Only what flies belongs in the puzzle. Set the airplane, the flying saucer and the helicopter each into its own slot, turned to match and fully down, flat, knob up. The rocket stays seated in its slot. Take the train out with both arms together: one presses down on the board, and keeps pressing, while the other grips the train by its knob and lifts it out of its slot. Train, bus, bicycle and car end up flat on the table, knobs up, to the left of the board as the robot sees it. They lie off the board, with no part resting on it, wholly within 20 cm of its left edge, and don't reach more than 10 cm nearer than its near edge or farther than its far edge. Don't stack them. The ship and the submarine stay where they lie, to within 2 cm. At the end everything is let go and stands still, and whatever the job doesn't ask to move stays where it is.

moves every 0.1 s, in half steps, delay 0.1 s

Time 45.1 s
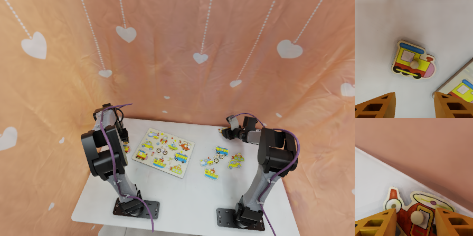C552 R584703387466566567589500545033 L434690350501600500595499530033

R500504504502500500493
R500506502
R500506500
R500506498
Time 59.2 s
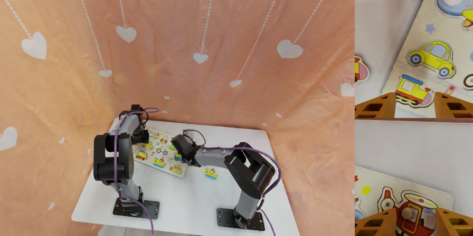C552 R525694358506567574600498493033 L464692353501600509600499509033

R579434484490514505500 L581488519524510503500
R579444474488512505500 L581488517524508503500
R580452465486512505500 L583488517524508503500
R584464457484512505500 L583486513524508501500
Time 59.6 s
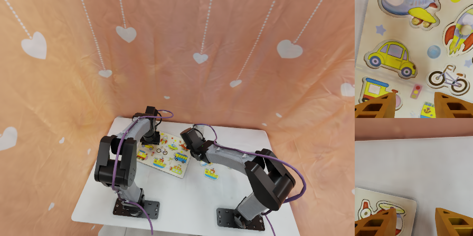C552 R536686358511568572599499486033 L476692352501599514600499500033

R583468453482514505500 L583486511526508501500
R583470449482514505500 L583486509526508499500
R581470447482514505500 L583484509526508499500
R581474443482514505500 L585484509526508497500
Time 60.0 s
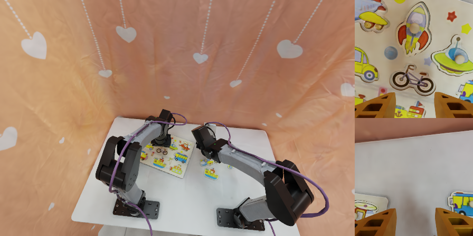C552 R549681354516572568597499478033 L490692351502598520600499491033

R581476441482514507500 L585484507526508497500
R579476437482512507500 L586486505526508497500
R576476436482512507500 L586488503524508497500
R574476432482512507500 L586490501524506495500
